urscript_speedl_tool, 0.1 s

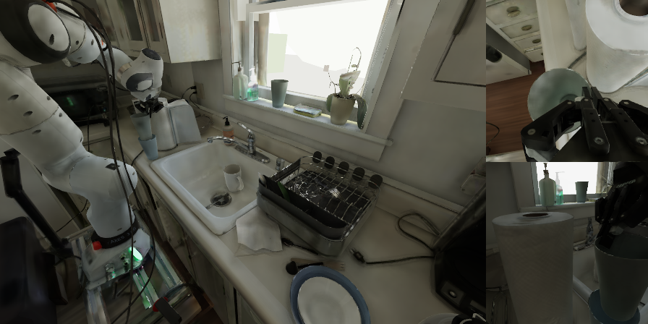R -486 332 970, -42 82 38, 83 18 53, 5. Camera 576, -1 54 84, 100 1 0

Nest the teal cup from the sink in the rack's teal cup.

speedl(in_tool([-0.038, 0.011, 0.055, 0.00, 0.00, 0.00]), a=5)
rq_move(254)
